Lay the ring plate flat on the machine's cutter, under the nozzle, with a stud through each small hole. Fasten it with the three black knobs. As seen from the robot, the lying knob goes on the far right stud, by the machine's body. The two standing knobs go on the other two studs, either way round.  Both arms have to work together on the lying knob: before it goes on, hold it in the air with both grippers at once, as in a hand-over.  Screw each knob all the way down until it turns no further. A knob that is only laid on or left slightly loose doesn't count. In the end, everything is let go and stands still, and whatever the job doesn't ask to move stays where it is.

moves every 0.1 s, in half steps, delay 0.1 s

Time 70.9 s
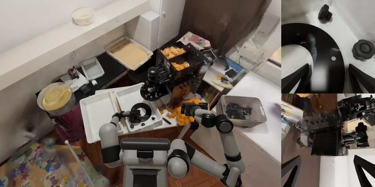C557 R562691358505564577400503505089e597706268 L487827394577564494492500400067e440736333

L508510496
L506510494
L505512492
L505512492500500500460
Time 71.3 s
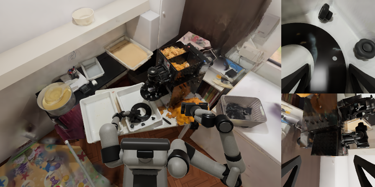C557 R562691358505564577400503505089e597706268 L488828394577563493491500400068e443737333

L507512490499500502460
L500500500500500500460
L500500500500500500460
L501502498500500500460
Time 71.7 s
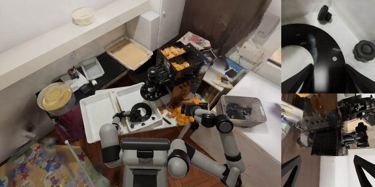C557 R562691358505564577400503505089e597706268 L489828394577563493491500400055e443738332

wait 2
L499500497
L499496497
L498490499499498502490
L492490504
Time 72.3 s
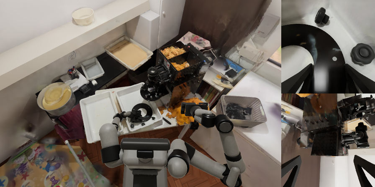C557 R562691358505564577400503505089e597706268 L490827392578562493491499400055e441737332

L489488510
L492484512502496504490
L494474513
L490464515
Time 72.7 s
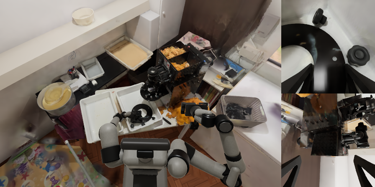C557 R562691358505564577400503505089e597706268 L490826390576564491491497400055e435735331

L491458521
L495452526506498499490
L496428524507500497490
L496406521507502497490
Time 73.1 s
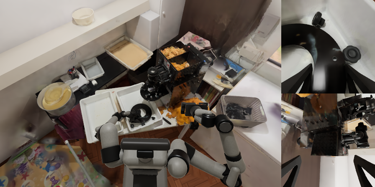C557 R562691358505564577400503505089e597706268 L489820390576564491492496400055e427732328

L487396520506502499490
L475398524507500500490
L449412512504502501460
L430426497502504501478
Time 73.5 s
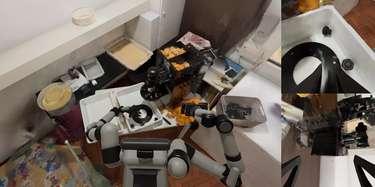C557 R562691358505564577400503505089e597706268 L487798393578562492489501401001e415723326

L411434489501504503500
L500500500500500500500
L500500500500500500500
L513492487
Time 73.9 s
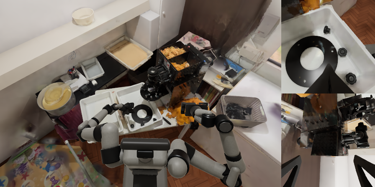C557 R562691358505564577400503505089e597706268 L481794392578562491488500401000e408717324

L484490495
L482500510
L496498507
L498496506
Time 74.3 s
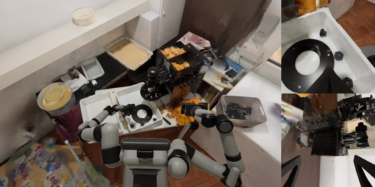C557 R562691358505564577400503505089e597706268 L479794390578562489487499401000e408717324

L498496506
L498508521502484501540
L497520537502470501540
L501526539500464500540
L504530531498464499538
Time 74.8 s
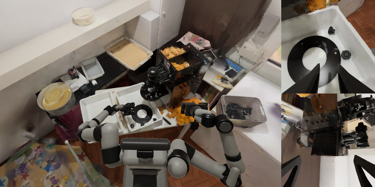C557 R562691358505564577400503505089e597706268 L478796396578563503503501400043e409718324

L503534528497464501525
L501532532498464499511
L504528534498464499500
L502532533498464499500
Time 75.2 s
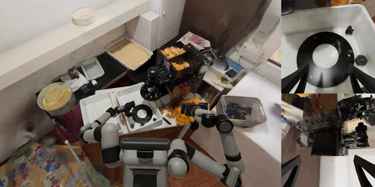C557 R562691358505564577400503505089e597706268 L477801404574563523529501404067e411723323

L502532533498464499500
L501532532498462499500
L502532530498464499500
L502532530498464499500
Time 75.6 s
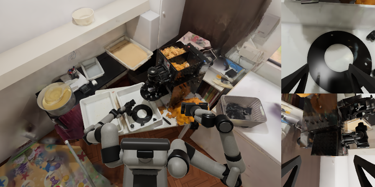C557 R562691358505564577400503505089e597706268 L477807411566563541552501415067e416728322

L501532527497466501500
L505526522498472499500
L505520518498478499500
L502514508498486499500
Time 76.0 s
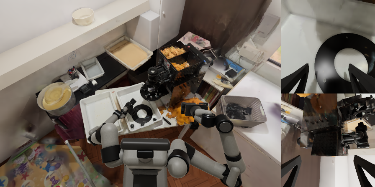C557 R562691358505564577400503505089e597706268 L477811417556563553568501427067e421733323

L501514506498488499500
L498514506498488499500
L499514504497488501500
L502512504497490501500
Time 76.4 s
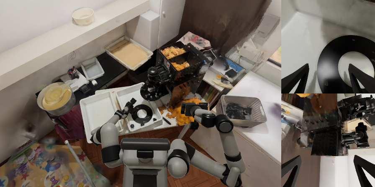C557 R562691358505564577400503505089e597706268 L477813419552564557573501432067e424735323

L501512506498490499500
L498512506498490499500
L499514504498490499500
L500512500498492499500
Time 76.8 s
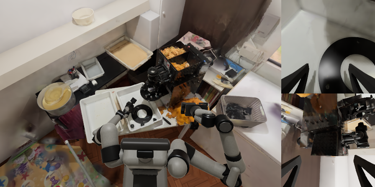C557 R562691358505564577400503505089e597706268 L477814421549563560578500437067e426736323

L502508497
L501506496
L499506497
L498504496
L498504496
L499504497
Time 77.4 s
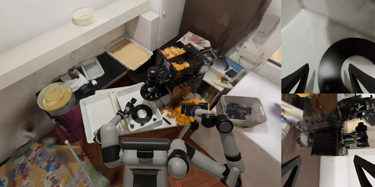C557 R562691358505564577400503505089e597706268 L477815421548564561579500438067e427737323

hold
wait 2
L498522499
L498540496499500502500
L503534492
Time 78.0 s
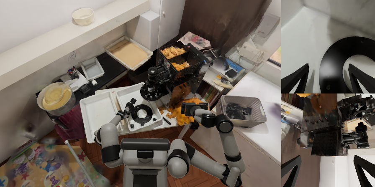C557 R562691358505564577400503505089e597706268 L475819421546565561580501440067e429737324

L511526495
L508522503
L506518502
L507514500
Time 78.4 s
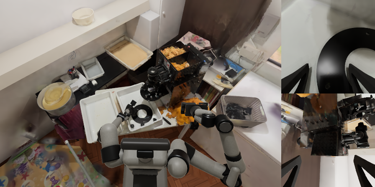C557 R562691358505564577400503505089e597706268 L475825420546565560580500440067e433739325

L508512503
L506512502
L506508502
L508504503
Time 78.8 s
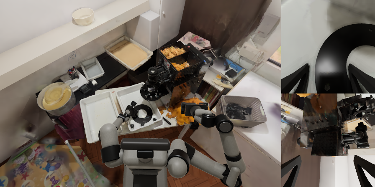C557 R562691358505564577400503505089e597706268 L476827420546565561580500440067e436740326

L506504502
L506506502
L504510501
L504512498
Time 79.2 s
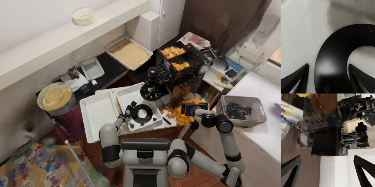C557 R562691358505564577400503505089e597706268 L476828421547563562580500440067e437740326

L503510495497504501460
L501510491497502501460
L498510492497502501460
L500510493497502501460
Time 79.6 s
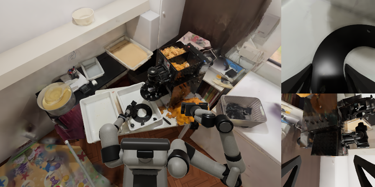C557 R562691358505564577400503505089e597706268 L477828422547563562580500439054e439740327

L499510490497502501460
L500510488
L499510490
L501508491
L501508491
L501508491
L500508493
L502508494
L502506494
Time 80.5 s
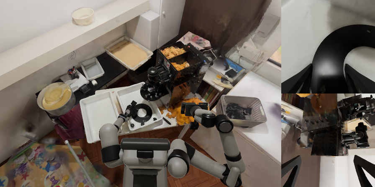C557 R562691358505564577400503505089e597706268 L477828422547563562579500439054e439740327

L497508493
L497508493
L500506493
L500506493
L502506494
L502506494
L502498497
L503488499
L502478504
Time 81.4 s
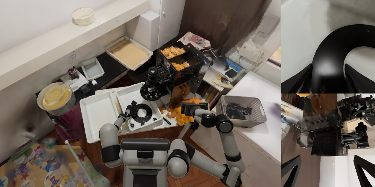C557 R562691358505564577400503505089e597706268 L477828421547564560579500438055e438739327

L502470511
L500466522
L502462530507498500490
L502462537508498498490
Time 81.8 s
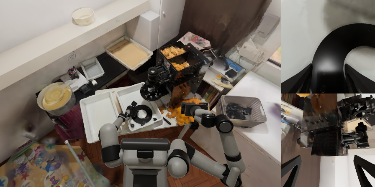C557 R562691358505564577400503505089e597706268 L477828419547567558579498438055e436739326

L502464540508498498490
L501464542510500499490
L502462544510500499490
L502462544508498498490
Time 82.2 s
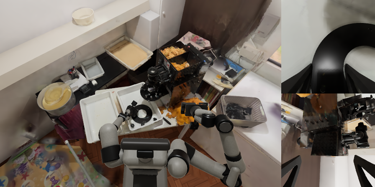C557 R562691358505564577400503505089e597706268 L477828420547568557579498438055e436739327

L504462541509498497490
L504462538511500498490
L503462535511500498490
L503462535509500497490
